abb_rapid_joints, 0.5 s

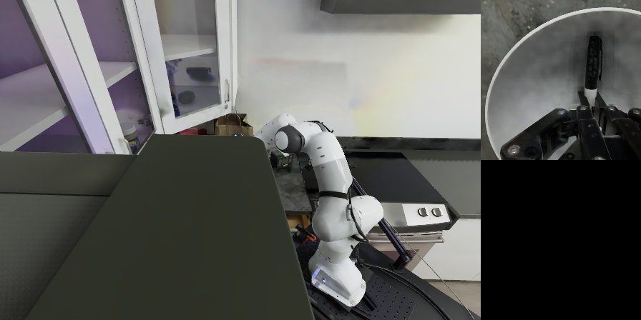R joints -20 46 13 -96 -15 141 -20, 667 -95 23, 0 -1 -100, -34 94 0, 11. Camera -127 609 989, 59 -55 -59, -68 -73 0
MoveAbsJ [-20.4,45.9,13.5,-96.4,-15.1,140.8,-19.9], vmax, fine, tool0;
g_MoveTo 11.1;

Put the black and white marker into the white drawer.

MoveAbsJ [-21.6,40.4,15.1,-97.8,-13.5,136.9,-20.8], vmax, fine, tool0;
g_MoveTo 0.1;
